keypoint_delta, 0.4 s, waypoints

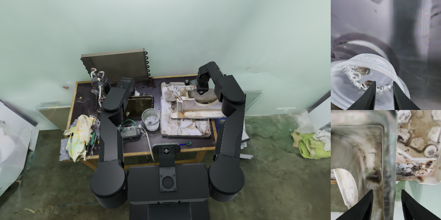R 201 1058 715, 3 100 -2, 1 2 100, 39. L -258 1163 725, -10 99 13, -14 12 -98, 23. Camera 1198, -2 88 48, 100 2 0

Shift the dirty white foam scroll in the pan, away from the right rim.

R500503499501501495501501504 L493498497501501493501501502
